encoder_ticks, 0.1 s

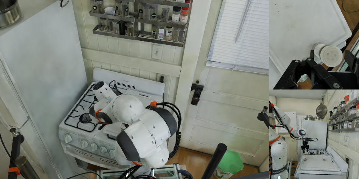R joints 13 -36 17 -165 -9 121 -96, 278 74 181, 2 -35 -94, -81 -55 19, 65. Camera -558 76 1236, 73 -6 -68, -8 -100 0
2192,1634,2242,171,1944,3426,959,65

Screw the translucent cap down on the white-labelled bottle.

2234,1556,2097,113,2008,3471,764,66
